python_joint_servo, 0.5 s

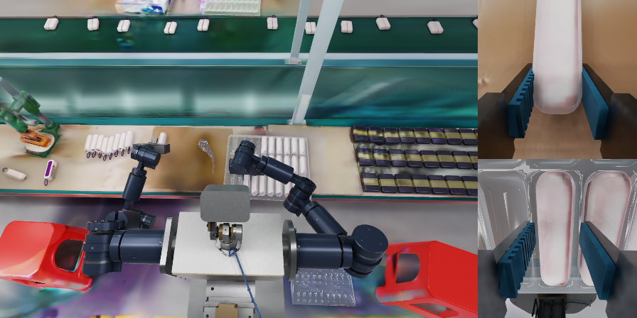R joints 158 -117 27 54 51 -106 -107, 389 -48 67, 0 0 -100, -4 -100 0, 32. L joints -109 -86 108 -101 1 82 -17, 585 426 32, 59 -1 -81, -1 -100 0, 28. Camera -129 -46 1243, 47 3 -88, 3 -100 -2
right.servo_j([2.760, -2.042, 0.473, 0.942, 0.885, -1.846, -1.874])
right.gripper.move(0.032)
left.servo_j([-1.896, -1.508, 1.878, -1.756, 0.018, 1.439, -0.303])
left.gripper.move(0.028)

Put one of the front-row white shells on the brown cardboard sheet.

right.servo_j([2.759, -2.051, 0.478, 0.940, 0.879, -1.854, -1.863])
right.gripper.move(0.031)
left.servo_j([-1.895, -1.509, 1.874, -1.751, 0.019, 1.442, -0.296])
left.gripper.move(0.012)
